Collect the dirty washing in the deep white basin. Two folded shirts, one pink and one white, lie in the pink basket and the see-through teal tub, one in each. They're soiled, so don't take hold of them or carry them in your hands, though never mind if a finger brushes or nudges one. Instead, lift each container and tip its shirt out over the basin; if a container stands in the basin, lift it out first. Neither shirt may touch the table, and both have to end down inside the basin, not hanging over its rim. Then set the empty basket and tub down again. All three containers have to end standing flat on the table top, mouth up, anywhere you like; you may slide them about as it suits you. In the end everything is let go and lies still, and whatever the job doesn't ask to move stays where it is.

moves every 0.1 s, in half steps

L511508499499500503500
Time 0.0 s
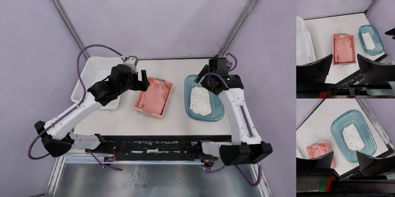C560 R575648359529572563581518444085 L485637359546547575589476461085

L522516500497498506500
L555540498492498515482
L581560501490494523482
L607572503487492531470
L619572504488488533482
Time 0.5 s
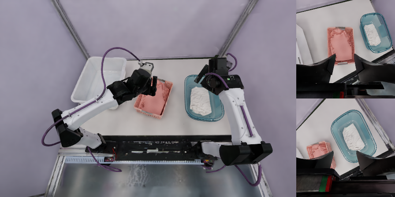C560 R575648359529572563581518444085 L500651357540560569590486459057

L616576507491488534470
L613582509492486536482
L596590511492488536477
L586594514492488533489
L553590515496490527492
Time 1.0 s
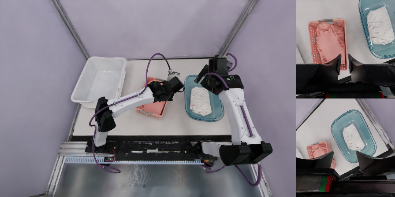C560 R575648359529572563581518444085 L525672357525573563591504460023

L527580518498490519500
L504550516503490510500
L498522522505490502500
L497500520508492498500
L498498519508492498500
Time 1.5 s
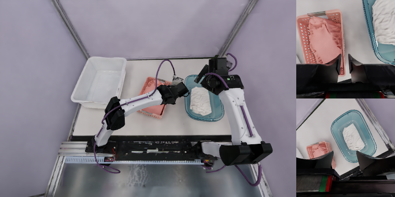C560 R575648359529572563581518444085 L528682357519576562591509460023

L495500516506492499500
L495498516506492499500
L495498516506492499500
L495498516506492499500
L494500514504494500500
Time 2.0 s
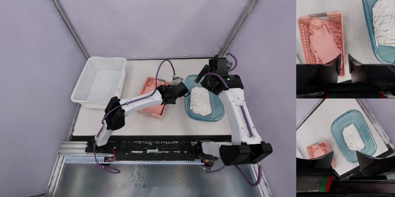C560 R575648359529572563581518444085 L528682358519575563592509461023

L494502510
L495502507
L496502505
hold
hold
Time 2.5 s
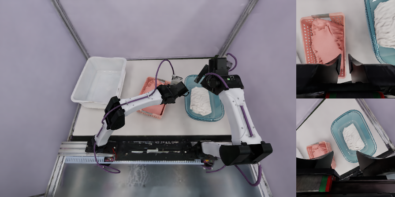C560 R575648359529572563581518444085 L527682359518574565593510463023

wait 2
L502516504
L504530507500498500500
L503564514
L502592521
L504592521
L508574520
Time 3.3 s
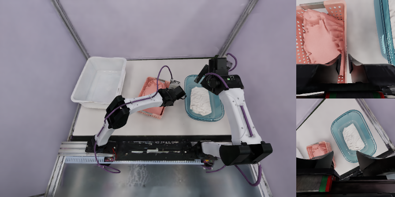C560 R575648359529572563581518444085 L525696361514576564593512465023

L518546518503500494500
L521528514503502492500
L520524512503502494500
L512526510
L507522505
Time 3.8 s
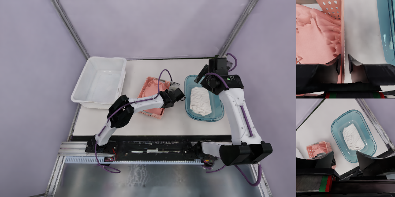C560 R575648359529572563581518444085 L528703364515574565593510466023

L504512503
L503504501
hold
hold
hold
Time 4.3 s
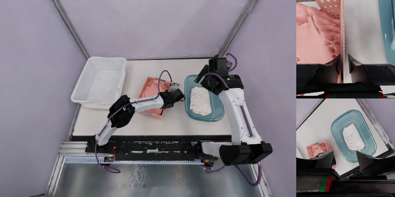C560 R575648359529572563581518444085 L528704364516574565594510466023

hold
hold
L502498499500504500477
L502498499500504500477
L502496499500502500486
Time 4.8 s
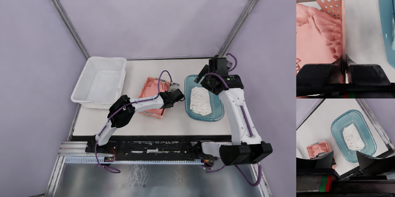C560 R575648359529572563581518444085 L528705364516574565593511466004

L504496498
L504496498
L504496498
L504496498
L502496499
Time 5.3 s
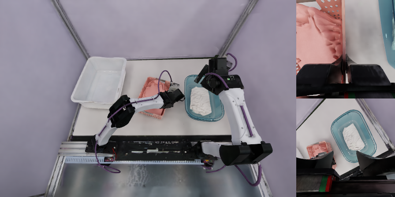C560 R575648359529572563581518444085 L528705364516574565593511465004

L502496499
L502496499
L502496499
L502496499
L502496499
L502496499
L502496499
hold
L502496499
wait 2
L502484499
L502472499
L500450500
L498430501
L483392506502496499497
L463360512504494500497
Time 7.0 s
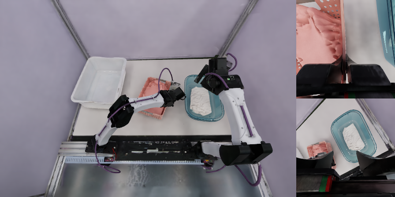C560 R575648359529572563581518444085 L528701362516578561592511463004

L431326520507490501497
L402298528510484502497
L376290535510482502497
L361298536511482503497
L345324531509482509497
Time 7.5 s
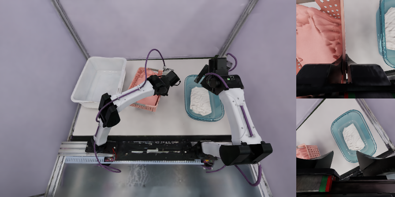C560 R575648359529572563581518444085 L513672367512578562595509470004

L337348524506484512497
R487500500 L331368522506484511497
R472502503503498501500 L327378522506484511497
R431506506505494502500 L321386525508484507497
R402508510508492503500 L318394527509486504497
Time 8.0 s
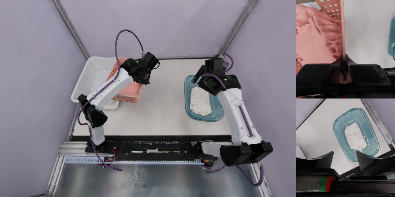C560 R569649359525572565583519447085 L483653373503579561597511480004

R368510514512490505493 L318404527512486501497
R354510522515492508493 L318418527510488502497
R347512527516494510491 L319436524508488503497
R345512531518496509500 L325450528506490503497
R344508533519498510494 L334460527506492503497
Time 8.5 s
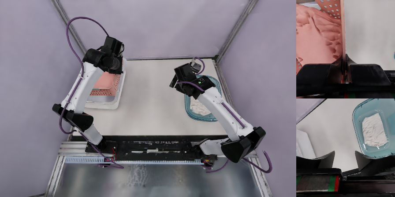C560 R537654359512571570589523461075 L448639380499577563599507493004

R340498535523498513500 L341460528508494503497
R338486539526498516494 L366462524508496503497
R335476543528498519500 L387460520510498502497
R332474542528496519494 L425458516512502501497
R331478543526494520500 L453456518516504501497
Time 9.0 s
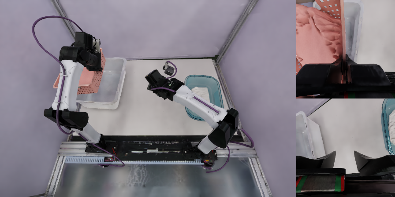C560 R504659363501566575591530472067 L423637382496579561600505500004

R330484541524494521494 L478462518515504503497
R329486539522492520500 L490470516513504504497
R329490539522492520495 L493470517513502504497
R328492537522490520500 L491470518513500504497
R333498535519490519500 L491470518515498503497
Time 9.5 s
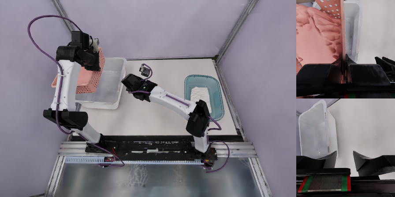C560 R471664367487561578590540484061 L423636382499579561600504496004

R338504534519490519500 L490470519516496505497
R367510535517494516500 L490474519513496504497
R392516531514496513500 L489476517513496504497
R434512525512500510500 L490480516512496505497
R460502523511502508500 L490490512506496503497
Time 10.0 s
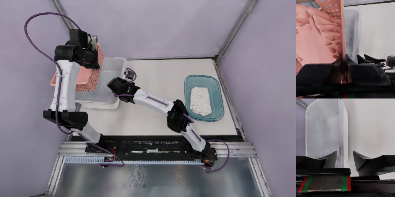C560 R449673372480557580589545490061 L422633384498575566600506497004

R479486516510504506500 L494496505
R486476512510504506500
R488474511510504506500
R491476509509504504500 L502506499
R491478509509504504500 L502508499
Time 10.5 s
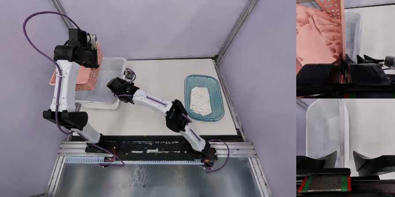C560 R448673373479556580588546491061 L421632385496574567600507498004

R493478508509504504500 L502506499
R492480506507502505500 L502506499
R495486503 L502506499
R496492502 L502506499
R499494503 L502506499
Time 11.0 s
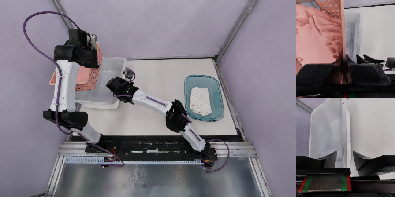C560 R447671373479553582587549491061 L421632385496574567600507498004

L502506499
L502506499
L502504499
L501504497
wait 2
R495516503
R486530507
R472554515
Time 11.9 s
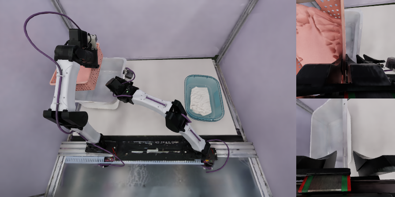C560 R446672374479552583587549492061 L421632385496575566600507498004

R461576520
R463574519
R469562514
R478536509
R477516507
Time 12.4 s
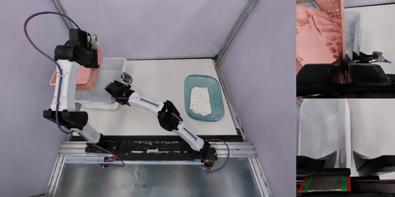C560 R441685377480554582588547491061 L421632385496575566600507498004

R482504505
R488502502
R493506499
R495506498
R496506497
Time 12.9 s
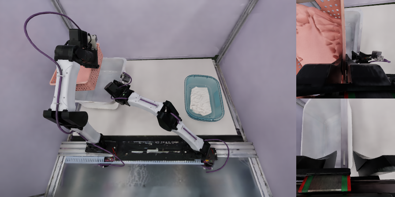C560 R440685378479552582587549491061 L421632385496575566600507498004

R496506497
R496506497
R496506497
R499508498
R499506498
R499506498
R499506498
R499506498
R499506498499500498460
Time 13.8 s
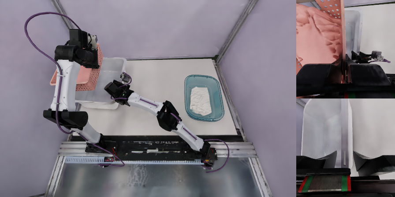C560 R439685378479552583587549491056 L421633385496575566600506498004

R499506498499500498460
R499504498499500498463
R502504499499500498490
R506504499498502496492
R506504499498502496492
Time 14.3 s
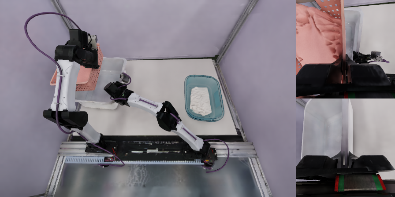C560 R438685378478552583587549492021 L421633385496575566600506498004

R506504499499502498492
R506506499
R506506499
R517506498
R525506496
